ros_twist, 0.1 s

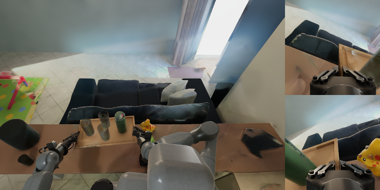R 439 132 169, 74 39 -55, 18 -90 -40, 13. L 353 534 176, 84 -3 -53, 21 -90 39, 12. Camera -48 57 1104, 66 3 -75, 8 -100 3

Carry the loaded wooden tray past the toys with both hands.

right_twist: {linear: {x: -0.021, y: 0.015, z: -0.048}, angular: {x: -0.01, y: -0.01, z: 0.03}}
right_gripper: {position: 0.000}
left_twist: {linear: {x: -0.029, y: 0.014, z: -0.051}, angular: {x: 0.00, y: 0.00, z: 0.00}}
left_gripper: {position: 0.000}
